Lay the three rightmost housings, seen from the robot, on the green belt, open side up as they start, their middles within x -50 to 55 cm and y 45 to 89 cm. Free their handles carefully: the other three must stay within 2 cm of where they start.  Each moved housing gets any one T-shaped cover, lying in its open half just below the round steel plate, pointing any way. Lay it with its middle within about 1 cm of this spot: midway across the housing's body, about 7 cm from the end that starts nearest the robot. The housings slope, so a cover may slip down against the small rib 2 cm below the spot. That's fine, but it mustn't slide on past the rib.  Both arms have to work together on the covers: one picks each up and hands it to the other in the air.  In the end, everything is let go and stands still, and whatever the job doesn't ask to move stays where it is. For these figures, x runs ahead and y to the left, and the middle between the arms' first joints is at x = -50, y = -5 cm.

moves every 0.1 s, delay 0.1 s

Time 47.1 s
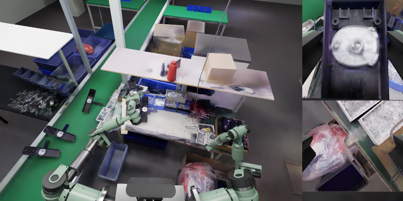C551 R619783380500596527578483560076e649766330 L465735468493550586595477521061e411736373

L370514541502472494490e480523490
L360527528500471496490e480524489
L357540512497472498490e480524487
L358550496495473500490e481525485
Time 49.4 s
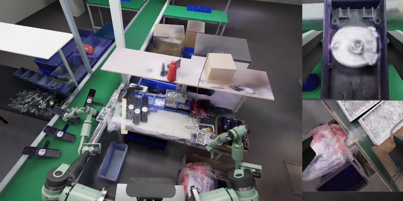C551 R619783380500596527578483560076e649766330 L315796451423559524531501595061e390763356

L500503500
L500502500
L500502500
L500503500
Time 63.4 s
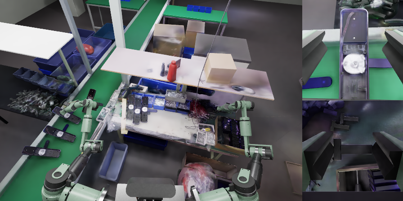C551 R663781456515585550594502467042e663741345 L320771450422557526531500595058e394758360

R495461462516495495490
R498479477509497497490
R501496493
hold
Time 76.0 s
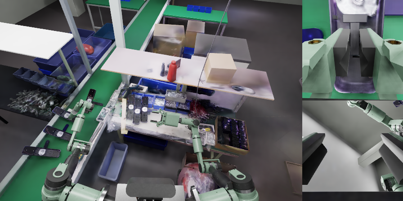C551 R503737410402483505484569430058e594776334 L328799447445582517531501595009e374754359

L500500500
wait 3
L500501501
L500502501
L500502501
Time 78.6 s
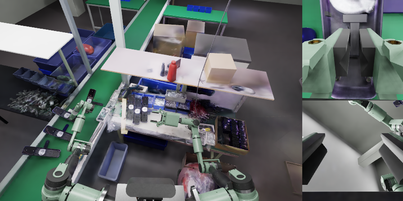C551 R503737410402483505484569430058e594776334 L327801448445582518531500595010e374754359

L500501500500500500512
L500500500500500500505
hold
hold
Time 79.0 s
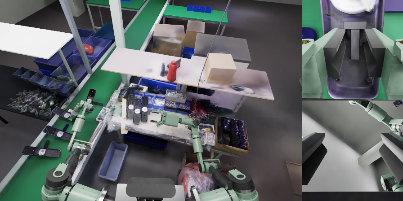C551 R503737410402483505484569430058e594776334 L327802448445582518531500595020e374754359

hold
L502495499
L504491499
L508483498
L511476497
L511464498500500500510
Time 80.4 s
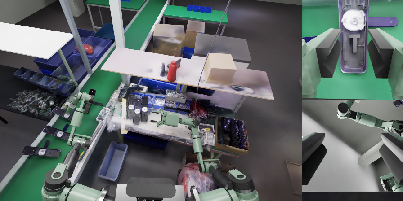C551 R503737410402483505484569430058e595775334 L333775447445582518531500595028e375746366

R506503501503501497500e506499502
R523510503512502490500e521498508
R546520507522503481500e541494514
R569530511529503472500e558489518
R591536515533503465500e571483518
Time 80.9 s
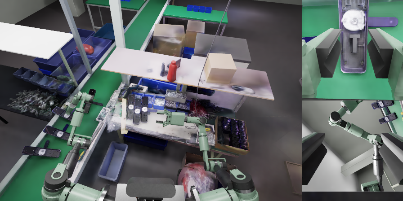C551 R517743412400503506499585448058e607773337 L333775447445582518531500595028e375746366

R610536517533503459500e578476514
R624533517531503456500e581470509
R631524515527502455500e578465503
R629512510521503457500e570462499
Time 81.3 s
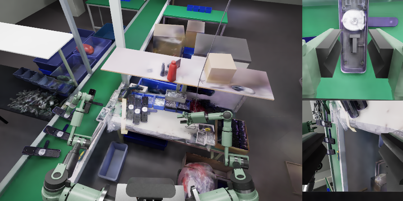C551 R564757417419554523553584489058e637763341 L333775447445582518531500595028e375746366

R615501504516503463500e558465495
R590495500511502471500e543472493
R554494499506502483500e525482495
R521497499502501494500e510493498
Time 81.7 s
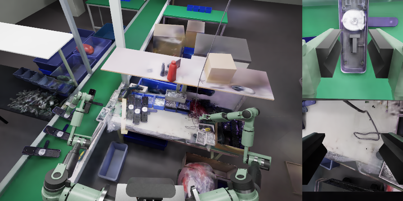C551 R607758418454580539587550501058e659751339 L333775447445582518531500595028e375746366

R504500500
hold
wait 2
R502501505500501500500e499500501
R506504521501505500500e496500504
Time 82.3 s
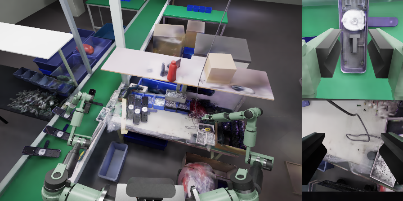C551 R610757418457581540588547501058e661749339 L333775447445582518531500595028e375746366

R512508540501510500500e492499508
R520515555501513500500e487498513
R528523565501515498500e484498516
R536532569500517495500e481496518
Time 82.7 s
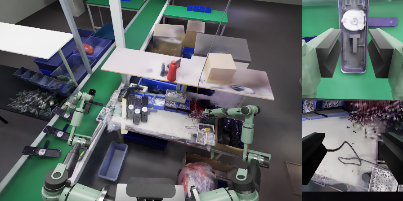C551 R617763436464581547588547487058e657749343 L333775447445582518531500595028e375746366

R542540567499517492500e479495520
R547547559499516488500e478494520
R550549549498514485500e478493519
R549548539497511483500e478491519
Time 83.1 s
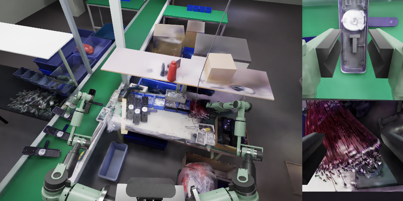C551 R637781463488585552587534465058e649747351 L333775447445582518531500595028e375746366

R546543529497507483500e479491518
R540536520496504483500e481491515
R533528513496503485500e484491513
R523519508498501488500e488494509
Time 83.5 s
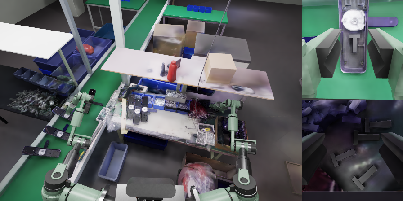C551 R656799473515587547589509455058e641743358 L333775447445582518531500595028e375746366

R513510504499500493500e494497504
R504503502e497498503
R501500501
hold
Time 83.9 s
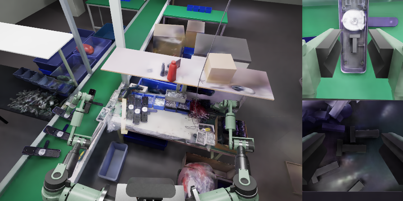C551 R661803475523586545589500454058e639742360 L333775447445582518531500595028e375746366

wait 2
R500505501e498499501
R501514502500502500500e495499502
R501516502e495499502
R500508501e497499502
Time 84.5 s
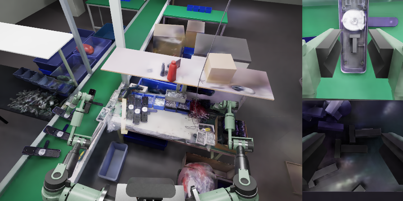C551 R662806475523586545588501453058e638742360 L333775447445582518531500595028e375746366

hold
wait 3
R500501500
R500502500500501500500
R500503500
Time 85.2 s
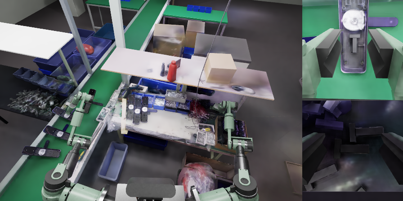C551 R662807475523586544588500453058e637742361 L333775447445582518531500595028e375746366

R500503500
R500502501499501500500
R500502501
R499501501
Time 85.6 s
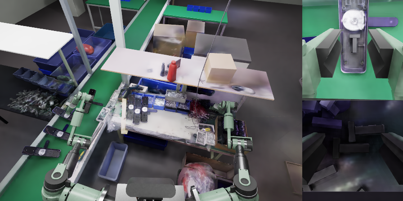C551 R662809475524587544588500452058e636742361 L333775447445582518531500595028e375746366

R500503500
R500503500
R500502500
R500502500
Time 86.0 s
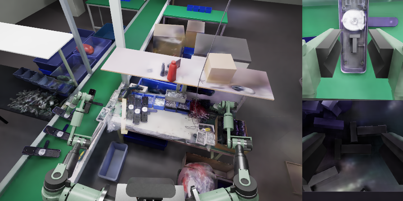C551 R661809476524587544588500452058e636741362 L333775447445582518531500595028e375746366

R500503500
R500503500
R500503500
R500502500
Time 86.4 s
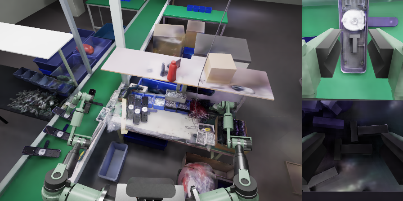C551 R661810476524587544587500452058e636741362 L333775447445582518531500595028e375746366

R500502500
R500503500
R500503500e495504499
R499503500e494504499
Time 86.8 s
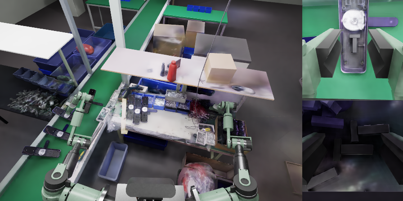C551 R662811476524587544587500452058e636741362 L333775447445582518531500595028e375746366

R499503499
R500500500
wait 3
R500499500
R500497500
R500498500500500500473
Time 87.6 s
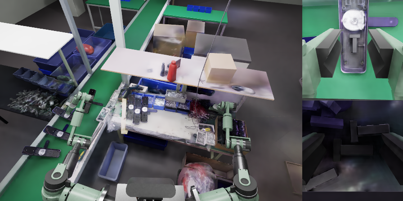C551 R662811476524587544587500451059e634742362 L333775447445582518531500595028e375746366

R500499499500500500473
R500499500500500500480
R500501500500500500490
R500501500500500500490
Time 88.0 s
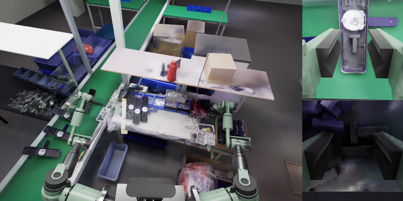C551 R662810476524586544587500452042e634742362 L333775447445582518531500595028e375746366

R500500500500500500490
R500493499
R500487499
R497473496
R495462492501499500490
R500454485504495499490
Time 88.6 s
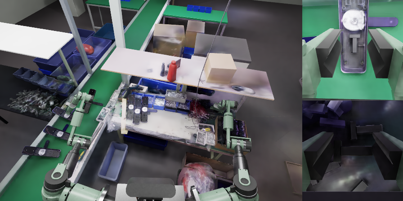C551 R660802474524587544588500452042e636743360 L333775447445582518531500595028e375746366

R505451478506492498490
R509456470506492497490
R510459465506492497490
R510460463506492498490
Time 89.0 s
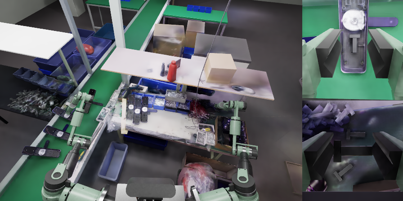C551 R661782465521582553592501462042e646749351 L333775447445582518531500595028e375746366

R510459463506491498490
R507477478503495499490
R503496493
hold
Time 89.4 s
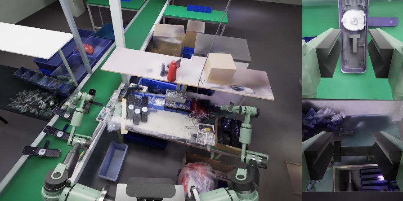C551 R665769453518578560595501470042e656751342 L333775447445582518531500595028e375746366

hold
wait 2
R484505494499499504490e496505498
R445516477496496516490e486516494
R404525453492493528490e475528488
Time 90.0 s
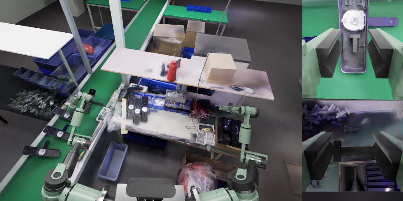C551 R658771451512580559596507472042e654754341 L333775447445582518531500595028e375746366

R386524431488491534490e468536482
R393516420487491533490e466536479
R417506425488492527490e470530479
R452502449492494517490e480519485
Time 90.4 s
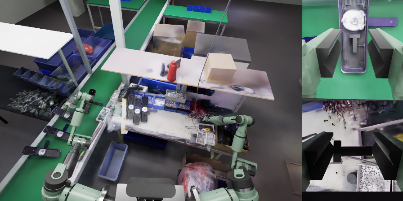C551 R614779423467583545586546478042e643766335 L333775447445582518531500595028e375746366

R482501480497497507490e491508493
R497500496
hold
hold
